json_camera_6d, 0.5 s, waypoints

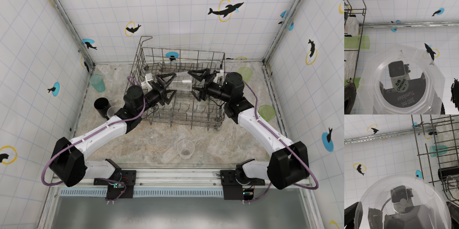R 77 -142 795, -84 -41 35, 3 62 78, 83. L 7 -130 789, 78 -57 26, -5 -47 -88, 96. Camera 954, -4 -49 -87
{"right": {"position": [0.077, -0.142, 0.795], "rotation": [0.536, -0.673, 0.509, 0.031, 0.619, 0.785], "gripper": 0.083}, "left": {"position": [0.007, -0.130, 0.789], "rotation": [-0.626, -0.673, 0.395, -0.047, -0.473, -0.880], "gripper": 0.096}}

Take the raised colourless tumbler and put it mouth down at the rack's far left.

{"right": {"position": [0.073, -0.139, 0.794], "rotation": [0.525, -0.679, 0.513, 0.033, 0.619, 0.785], "gripper": 0.042}, "left": {"position": [0.002, -0.133, 0.795], "rotation": [-0.638, -0.665, 0.389, -0.051, -0.467, -0.883], "gripper": 0.096}}
